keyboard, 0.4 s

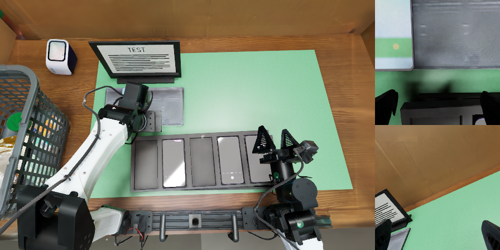R 257 598 188, -7 0 100, 88 48 6, 95. L -148 696 253, 1 95 32, 100 -1 -1, 90. Camera 791, 0 94 33, 100 0 0

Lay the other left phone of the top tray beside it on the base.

L> d38 s45
